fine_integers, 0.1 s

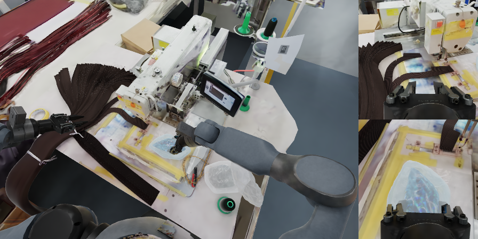R 402 200 23, -10 53 -84, 98 18 0, 59. L 278 561 178, 75 -24 -61, -30 -95 1, 35. Camera 130 1 862, 44 24 -87, 47 -88 0
40151,20017,2305,-17000,-20425,-5043,5864,27812,56103,17817,26711,-4127,13053,3535

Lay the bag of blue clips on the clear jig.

40200,20268,2195,-17015,-20320,-5090,1806,27823,56075,17806,26709,-4133,13056,3608
